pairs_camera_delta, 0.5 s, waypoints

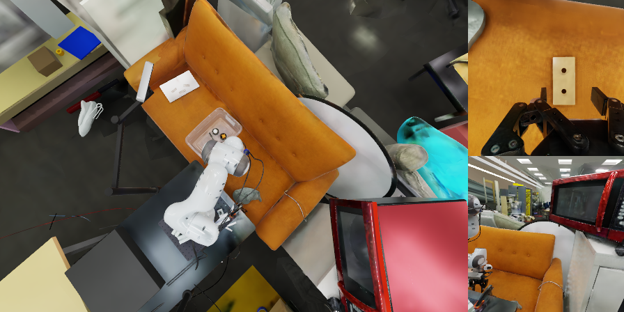R -36 84 1522, -20 43 88, -80 -59 11, 64. Camera 1575, 0 -17 -99

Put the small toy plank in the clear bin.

position x=-8 y=+19 z=+41 grip=+1
